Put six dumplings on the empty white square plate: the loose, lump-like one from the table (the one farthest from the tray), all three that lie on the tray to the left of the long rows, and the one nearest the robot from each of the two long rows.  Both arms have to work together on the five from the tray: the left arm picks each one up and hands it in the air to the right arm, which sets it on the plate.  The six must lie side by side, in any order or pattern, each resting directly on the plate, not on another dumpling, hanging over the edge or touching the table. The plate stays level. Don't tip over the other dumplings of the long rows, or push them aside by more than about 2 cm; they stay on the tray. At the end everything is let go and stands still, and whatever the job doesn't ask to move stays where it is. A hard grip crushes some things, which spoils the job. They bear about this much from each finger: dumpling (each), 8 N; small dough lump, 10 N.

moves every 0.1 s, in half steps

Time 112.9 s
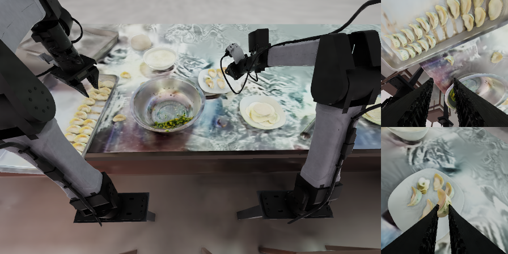C557 R543616408462569562575484564019 L419592346502600499546500589039

R508500503
R507498501
R507500501
R509500500
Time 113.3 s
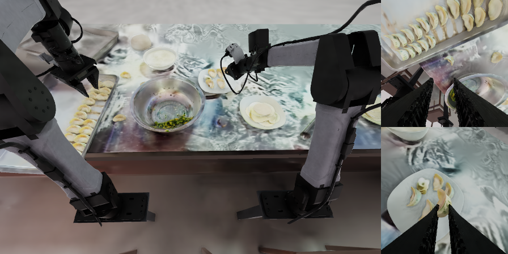C557 R544616408462568562575483564019 L419592346502600499546500589039

R507500501
R504500500
hold
hold
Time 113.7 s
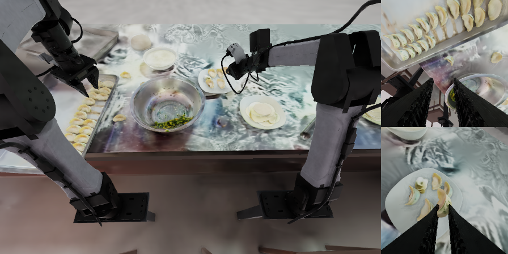C557 R545616408462568563575483564019 L418592346502600500546500589039

hold
R502504499497488499500
R506510499497478499500
R509518500497468499500
R511516503500464500500
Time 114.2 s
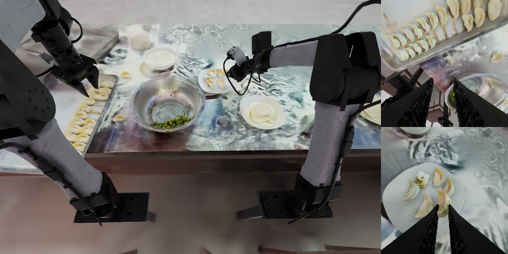C557 R546620408457570558569484571019 L418592346502600500546499589039

R501514502503470501500
R493514499503478501500
R487512498501486502500
R489510501501490502500
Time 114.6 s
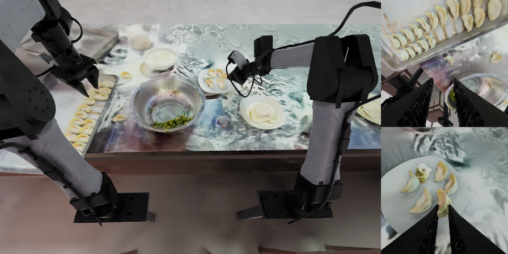C557 R547624408452570553562484577019 L418592346502600500546499589039

R490508503501494502500
R494508505
R495506507503496501500
R495508507
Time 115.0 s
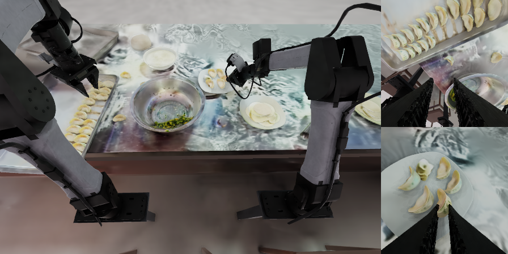C557 R547627407451570551560485578019 L419592346502600500546499589039

R495504507
R497498508
R497496506
R497496506
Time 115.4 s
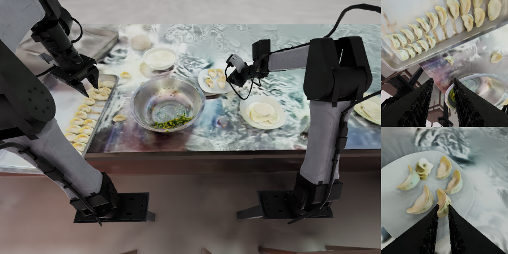C557 R546628408450570552560484579019 L419592346502600500546499589039

R497496506
R498496505
R498496505
R498496505
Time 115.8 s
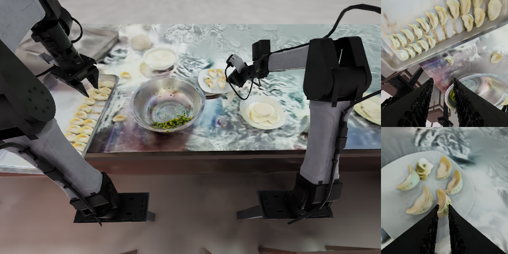C557 R546628408450570552559484579019 L419592346502600500546499589039

R497494504
R499494503
R499494503
R499494503
R499494503
R499496503
R499496503
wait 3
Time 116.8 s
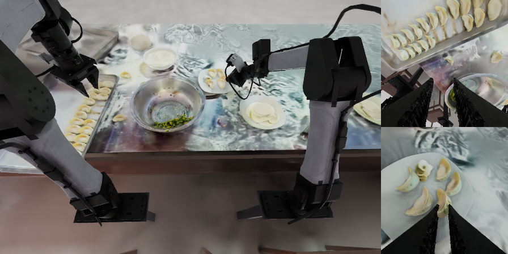C557 R546627408450569552559484579019 L419592346502600500546499589039

hold
hold
R500500500500500500521
R500500500500500500521
R500500500500500500512
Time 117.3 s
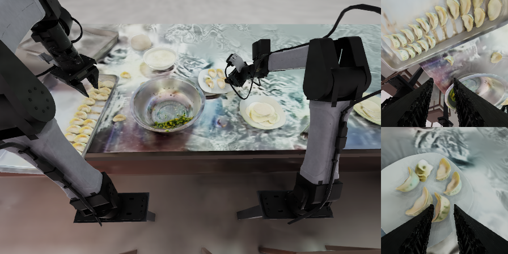C557 R546627408450569552559484579039 L419592346502600500546499589039

hold
hold
hold
R500466500
R500432500
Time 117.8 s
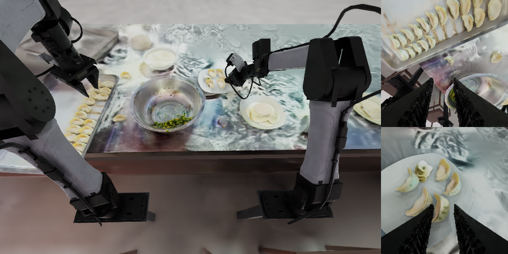C557 R546626409450569552559483579039 L419592346502600500546499589039

R505402493
R513382482
R522366468
R528352463
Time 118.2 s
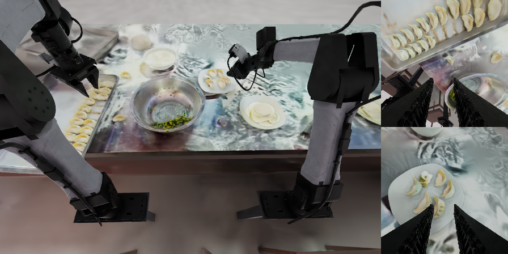C557 R547615409450569552559484579039 L419592346502600500546499589039

R523384467
R514424470
R505462475
R501478477
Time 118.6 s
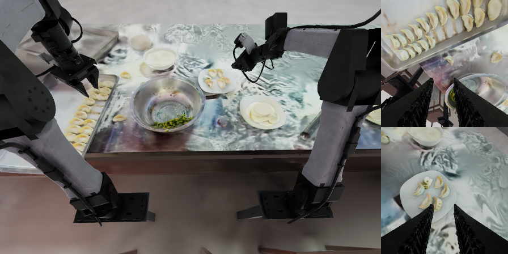C557 R549606407450569552560484579039 L419592346502600500546499589039

R501476481
R501472484
R501470486
R502472490
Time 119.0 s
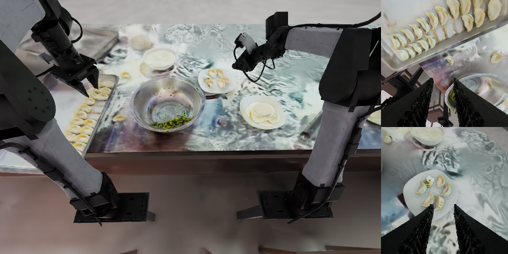C557 R549604406450570551559484579039 L419592346502600500546499589039

R502480495
R501496497
R501510497
R502514499
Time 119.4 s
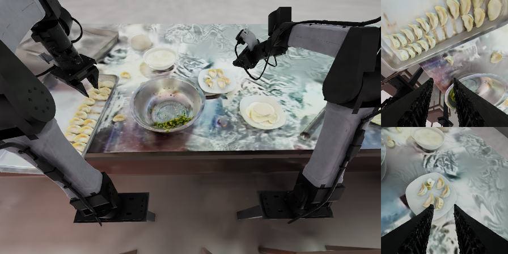C557 R549601405449568552559483579039 L419592346502600500546499589039

R502512499
R502512499
R502512499
R502512499
R502512499
R500512500
R500510500
R500510500
R500510500
R500508500
R501506502
R501506502
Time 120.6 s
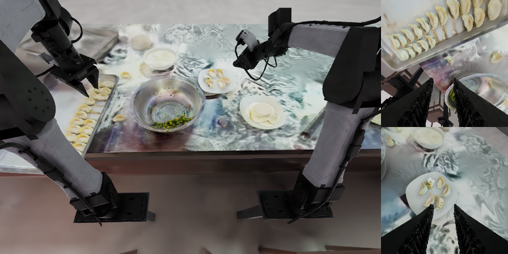C557 R550601405450569552559484579040 L419592346502600500546499589039

R501506502
R501506502
R501506502
R501504502
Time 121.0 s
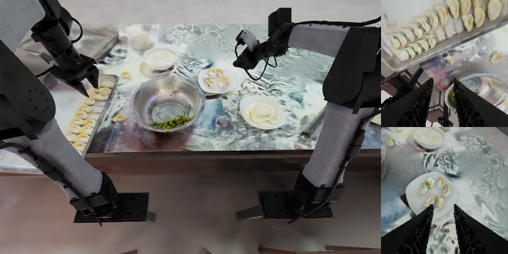C557 R550601405450569552559484579040 L419592346502600500546499589039

R501504502
R501504502
R499504503
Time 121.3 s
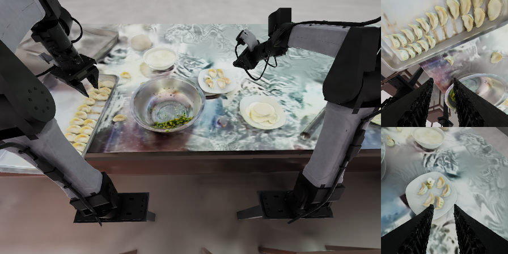C557 R550601405450569552559484579040 L419592346502600500546499589039

done
